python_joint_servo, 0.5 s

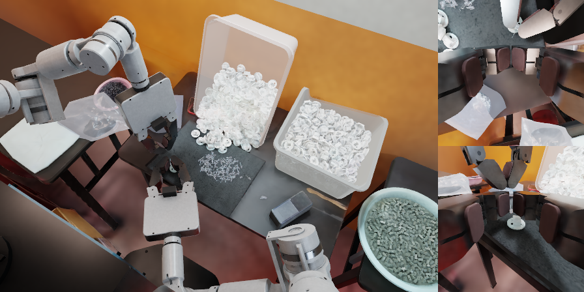R joints -52 98 -41 -81 135 -80 -66, 431 137 51, 79 59 -19, 60 -80 -2, 17. L joints -140 -83 149 -104 -56 112 33, 451 172 62, -3 -11 -99, -93 38 -1, 13. Camera 75 -252 932, 47 26 -85, 49 -87 0
right.servo_j([-0.903, 1.717, -0.708, -1.408, 2.356, -1.404, -1.153])
right.gripper.move(0.017)
left.servo_j([-2.445, -1.445, 2.602, -1.809, -0.982, 1.956, 0.578])
left.gripper.move(0.013)

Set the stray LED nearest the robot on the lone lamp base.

right.servo_j([-0.896, 1.714, -0.708, -1.390, 2.351, -1.376, -1.128])
right.gripper.move(0.016)
left.gripper.move(0.012)
